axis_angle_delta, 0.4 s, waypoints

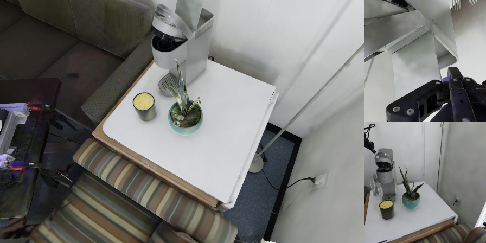R 727 355 390, 57 2 -82, -5 100 -1, 0. Camera 712 -356 778, 4 45 -89, 100 -8 0

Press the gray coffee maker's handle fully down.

position: -0.4 -8.4 3.0; rotation: -0.05 0.98 0.17 19.3
